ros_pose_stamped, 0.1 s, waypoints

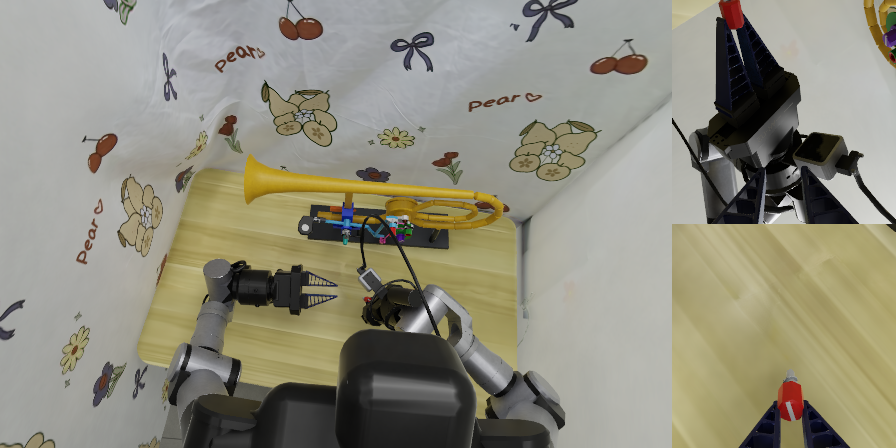R 356 -25 80, 34 39 -85, 73 -69 -2, 15. L 350 70 167, 5 -100 0, 89 4 45, 24. Camera 20 56 1292, 41 2 -91, 7 -100 1
right_pose: {position: {x: 0.3562, y: -0.0250, z: 0.0799}, orientation: {x: -0.885, y: -0.378, z: -0.244, w: 0.118}}
right_gripper: {position: 0.0151}
left_pose: {position: {x: 0.3503, y: 0.0701, z: 0.1670}, orientation: {x: 0.592, y: 0.386, z: -0.359, w: 0.610}}
left_gripper: {position: 0.0245}

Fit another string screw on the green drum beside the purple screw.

right_pose: {position: {x: 0.3616, y: -0.0408, z: 0.0662}, orientation: {x: -0.862, y: -0.441, z: -0.244, w: 0.052}}
right_gripper: {position: 0.0000}
left_pose: {position: {x: 0.3503, y: 0.0701, z: 0.1670}, orientation: {x: 0.594, y: 0.384, z: -0.356, w: 0.610}}
left_gripper: {position: 0.0247}
